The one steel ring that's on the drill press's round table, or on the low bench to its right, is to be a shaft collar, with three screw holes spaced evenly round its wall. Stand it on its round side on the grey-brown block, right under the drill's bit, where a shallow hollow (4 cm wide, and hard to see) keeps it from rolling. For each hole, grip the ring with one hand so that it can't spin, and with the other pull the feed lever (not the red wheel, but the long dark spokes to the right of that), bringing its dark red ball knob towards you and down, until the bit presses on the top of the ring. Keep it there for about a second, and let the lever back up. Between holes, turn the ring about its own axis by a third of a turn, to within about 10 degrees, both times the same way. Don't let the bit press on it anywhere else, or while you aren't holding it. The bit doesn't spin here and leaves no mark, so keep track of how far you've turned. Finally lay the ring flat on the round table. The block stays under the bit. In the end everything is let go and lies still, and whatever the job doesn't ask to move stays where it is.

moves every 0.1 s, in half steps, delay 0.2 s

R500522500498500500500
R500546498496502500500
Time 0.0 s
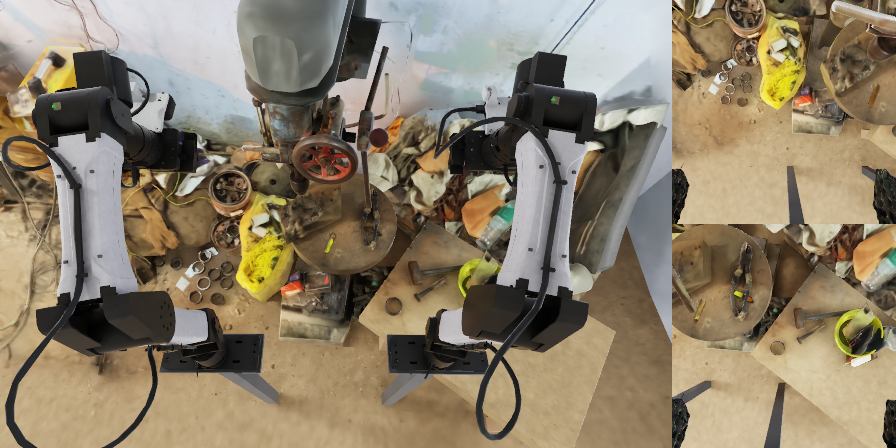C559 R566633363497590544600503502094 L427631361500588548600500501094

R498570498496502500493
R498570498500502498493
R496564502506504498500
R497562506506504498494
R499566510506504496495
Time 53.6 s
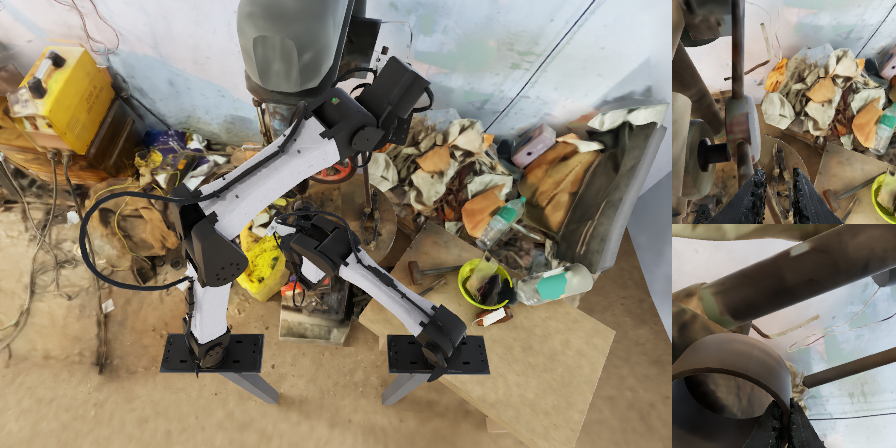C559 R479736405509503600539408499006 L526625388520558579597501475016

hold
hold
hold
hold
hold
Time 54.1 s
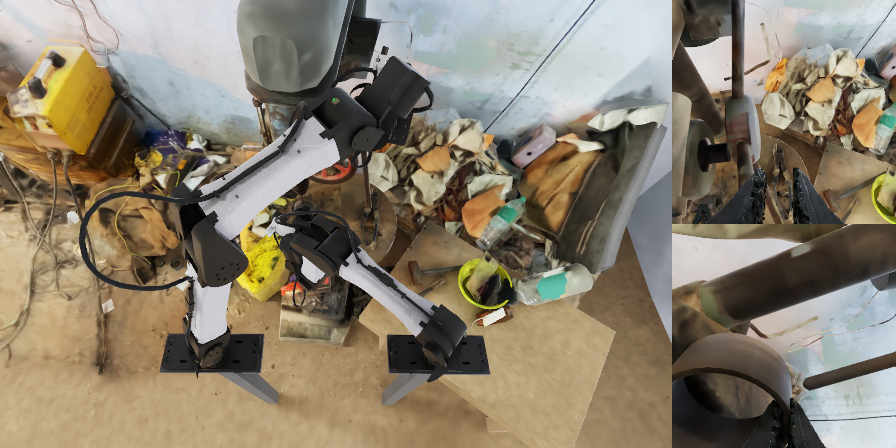C559 R479736405509503600536407500006 L526625388520558579597501475016

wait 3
R496498500499500490495
R496498500498500480495
R494498502498500472495
R494498502497500468495
R492498503497500466495
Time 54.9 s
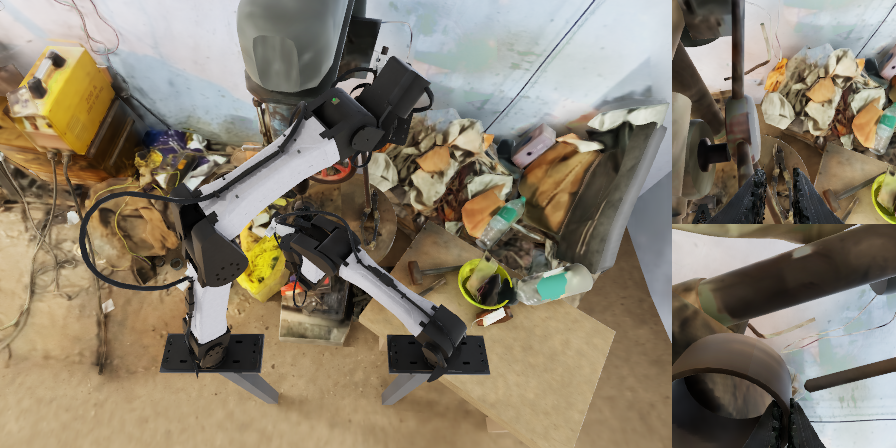C559 R479736405509503600533406500006 L526625388520558579597501475016

R492498503499500466495
R490498501499500466495
R490500499499500466495
R490500499499500466495
R490502497499502466495
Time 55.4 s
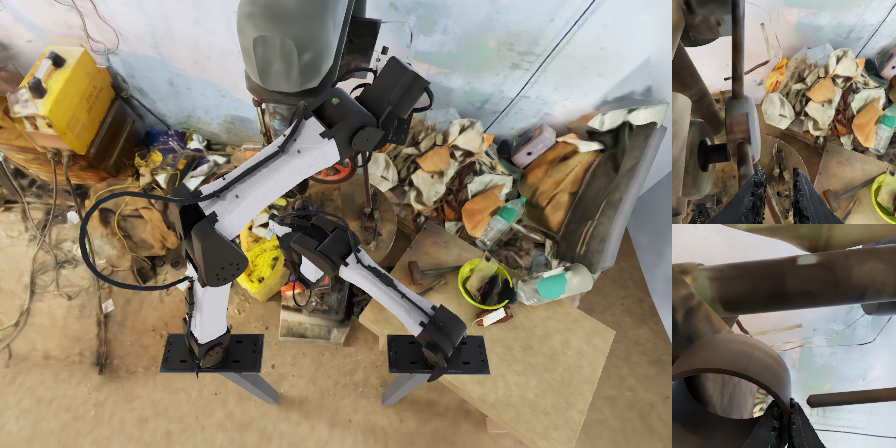C559 R478735406509502600513401501006 L526625388520558579597501475016

R490502497497502466495
R490504495497502466495
R490504495497502466495
R490504495499502466495
R492504495500502476495
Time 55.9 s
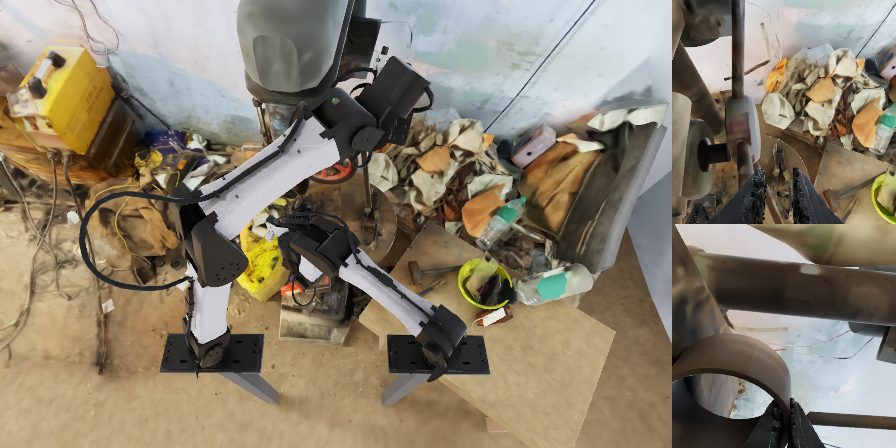C559 R477735406508502600492400502006 L526625388520558579597501475016

R493502493499502486495
R497502492499502492495
R498502494
R498502494
R498502494
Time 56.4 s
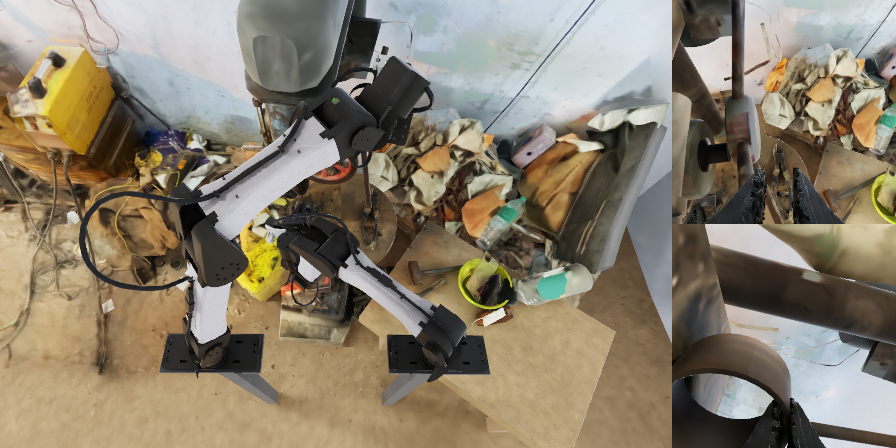C559 R476735407508501600478403503006 L526625388520558579597501475016

R499500494
R500500496
hold
hold
hold
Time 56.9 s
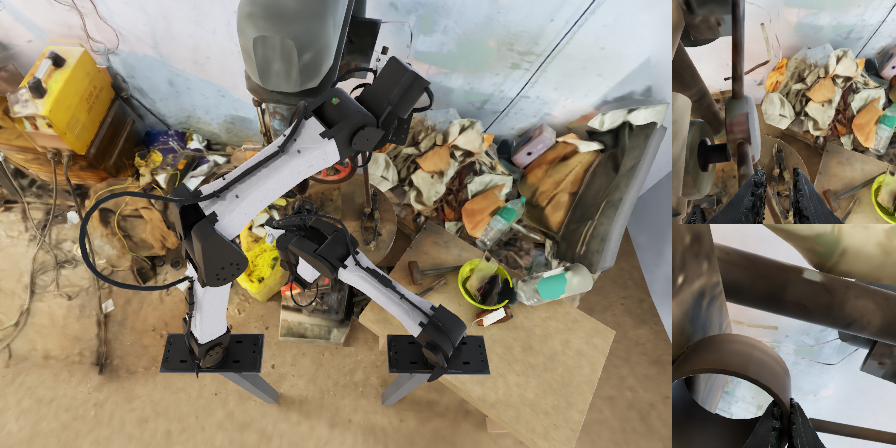C559 R475735406509501600477403503006 L526625388520558579597501475016

R496502500499500490495
R494502501498500478495
R492502501497500468495
R490504501495500462495
R490502501495500460495
R490504501494500458495
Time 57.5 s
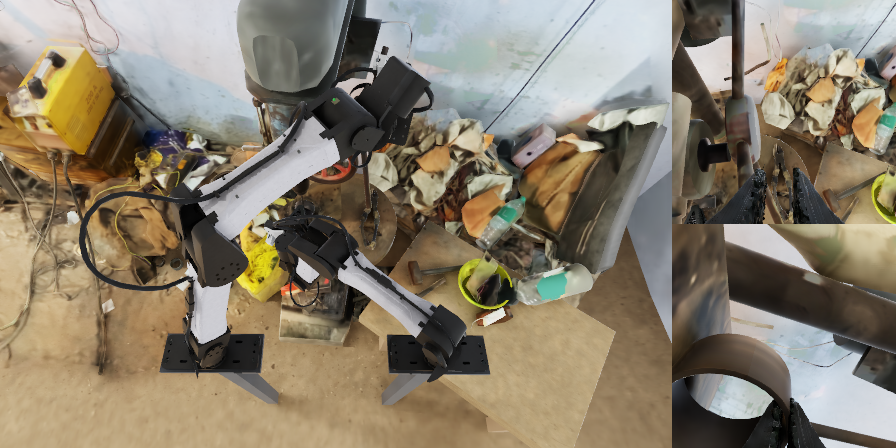C559 R475735406509501600468405504006 L526625388520558579597501475016

R494504501497500468495
R496502502498498480495
R498502500499498490495
hold
hold
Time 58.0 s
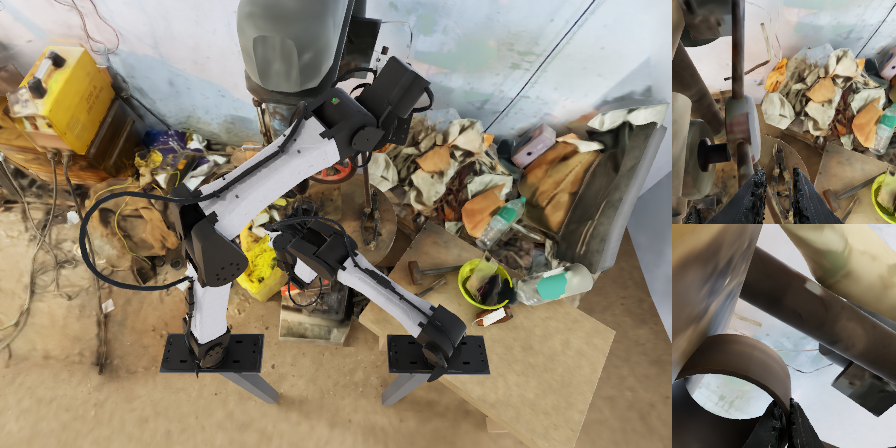C559 R474736406509501600451413506006 L526625388520558579597501475016

hold
R496502500
R496502500
R496502500
R496502500
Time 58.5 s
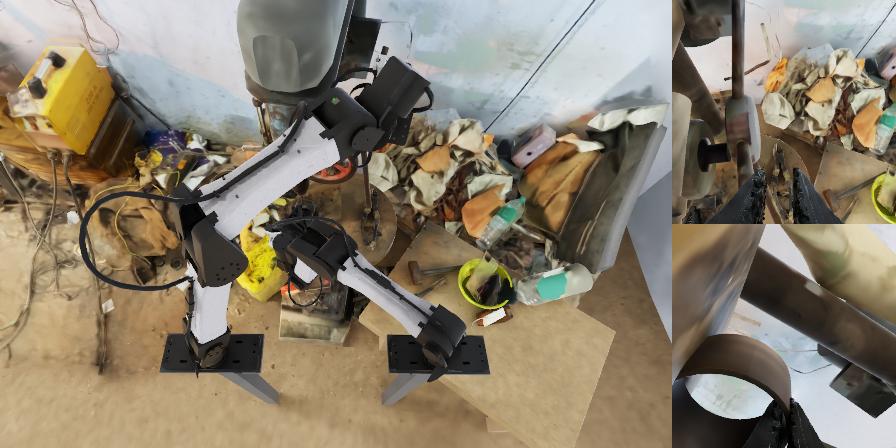C559 R474736406509501600450414506006 L526625388520558579597501475016

R496502500
hold
hold
hold
R498502500498500500515
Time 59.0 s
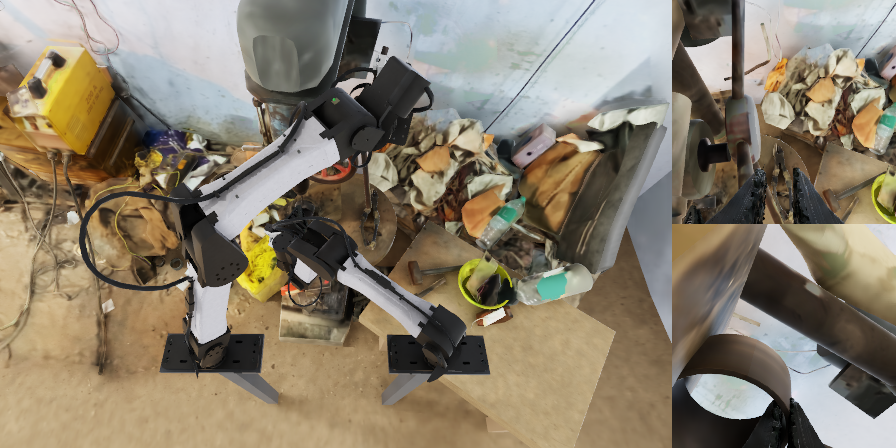C559 R473736406509501600449414506006 L526625388520558579597501475016

R500502500498500500515
R500502500500500500513
hold
hold
hold
hold
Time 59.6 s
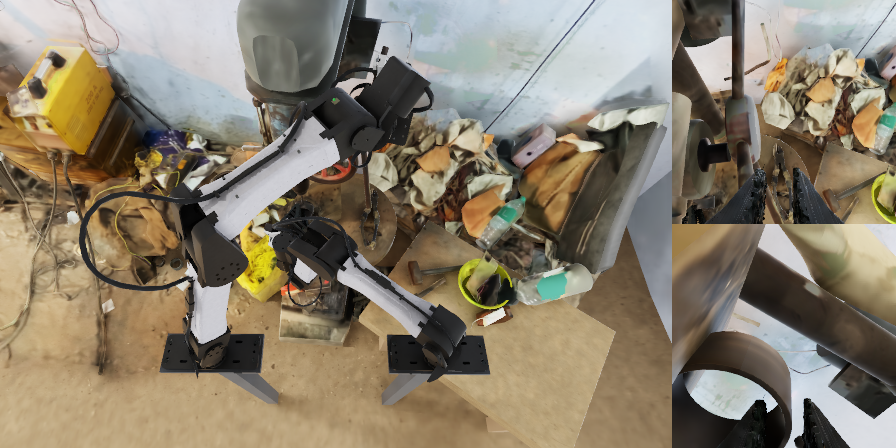C559 R473736406509501600450414506020 L526625388520558579597501475016

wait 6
R497498490
R494498480
R496500472
R499500468
R510498473501504508500
